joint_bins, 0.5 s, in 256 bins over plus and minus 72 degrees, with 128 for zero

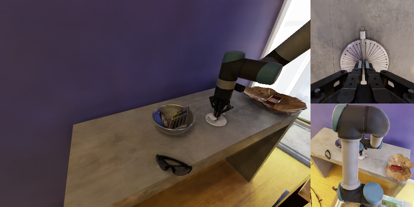R joints -169 -64 123 -149 -90 104, 450 227 39, -1 0 -100, -100 4 1, 4. Camera 120 759 452, 75 -39 -54, -47 -88 -2

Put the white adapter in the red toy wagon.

120 103 129 153 125 117 0
